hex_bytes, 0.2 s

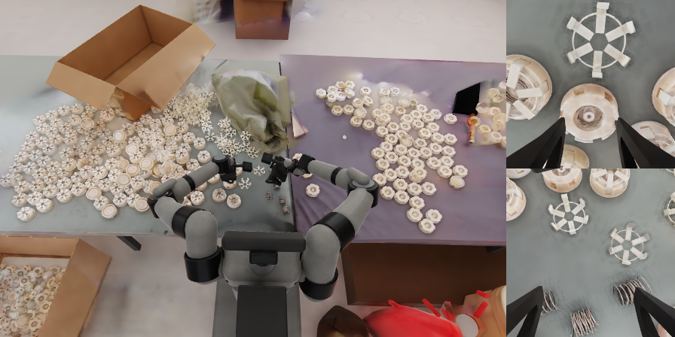R 79 1132 664, -55 82 16, 28 0 96, 77. L -102 1180 671, 10 99 0, 2 0 -100, 43. Camera 1233, 0 85 52, 100 0 0

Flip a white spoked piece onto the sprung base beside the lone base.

80080080080080080024D8D581D7AB83E82C67E655
